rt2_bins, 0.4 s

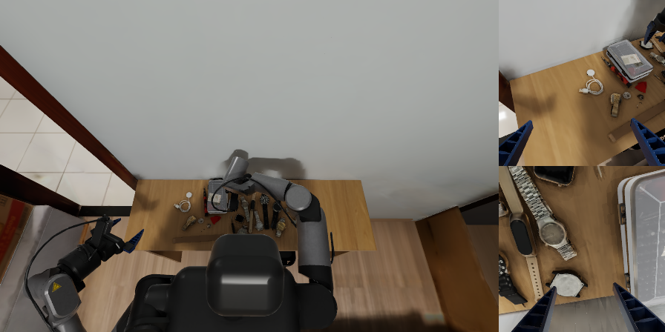R 454 11 73, 15 -2 -99, 14 99 0, 59. L 239 402 256, 74 -34 -58, -39 -92 4, 101. Camera 42 -38 1143, 45 0 -89, 0 -100 0

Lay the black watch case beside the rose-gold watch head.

0 148 112 111 125 99 225 103 128 128 128 128 128 128 0
